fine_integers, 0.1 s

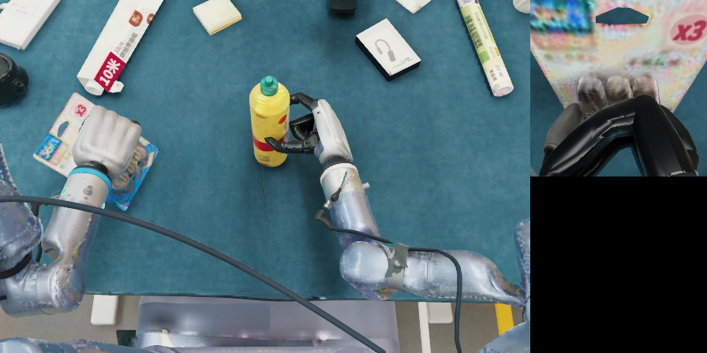R 425 -2 112, 21 98 -1, 98 -21 1, 54, tips -24 94 114, -40 139 132, -35 80 77, -48 80 63, -63 76 56. L 360 261 104, 8 18 -98, 94 -34 2, 72, tips 17 86 121, 32 147 133, 34 76 83, 44 79 65, 61 78 58. Camera 0 -19 849, 41 3 -91, 5 -100 -1
42539,-178,11223,-13741,-11143,-13642,5397,-2387,9423,11387,-3957,13928,13161,-3514,8001,7699,-4761,8008,6296,-6329,7641,5627,36034,26144,10380,-24789,-17527,-2609,7243,1659,8563,12140,3229,14704,13330,3417,7616,8276,4400,7933,6546,6083,7763,5818

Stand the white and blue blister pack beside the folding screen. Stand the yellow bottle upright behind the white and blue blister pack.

42540,-187,11094,-13662,-11184,-13582,9070,-2770,8263,12395,-3863,15047,13092,-3513,8001,7698,-4761,8008,6296,-6329,7641,5627,35215,24032,10481,-26083,-15594,-3699,5001,1665,8535,12162,3229,14704,13330,3417,7616,8276,4400,7933,6545,6083,7763,5818
